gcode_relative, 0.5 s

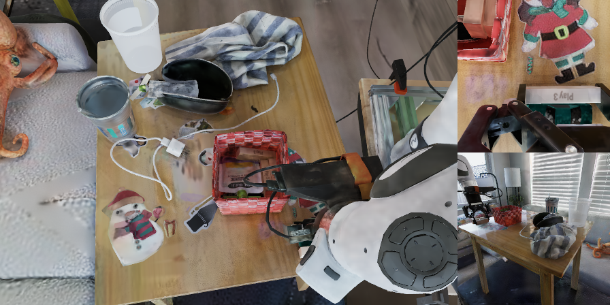R 309 230 15, 5 -33 -94, -99 -17 1, 75. Camera 452 415 660, 3 -45 -89, -100 -5 -1

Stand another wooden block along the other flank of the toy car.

G91 G1 X-0.2 Y-0.2 Z0.3 A0.0 B0.0 C0.0 S34.1
